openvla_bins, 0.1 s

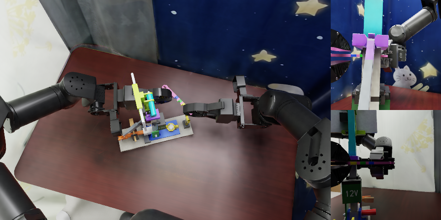R 70 -1 829, -100 -4 3, 1 37 93, 5. L 8 -47 848, 100 -7 1, 2 37 93, 17. Camera 969, 0 -36 -93

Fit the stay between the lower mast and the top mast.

134 127 128 131 129 127 0 118 129 129 127 128 127 51
